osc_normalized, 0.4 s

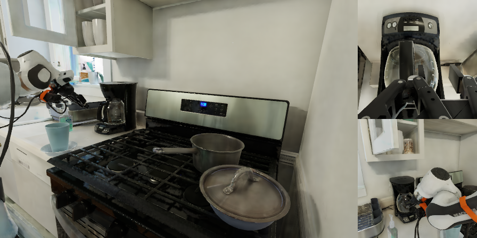R 522 464 177, 70 4 -71, -4 100 2, 39. Camera -36 -499 350, 84 50 -22, 52 -85 5

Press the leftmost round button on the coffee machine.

[0.103, 0.101, -0.479, -0.004, 0.179, -0.135, 0.97]
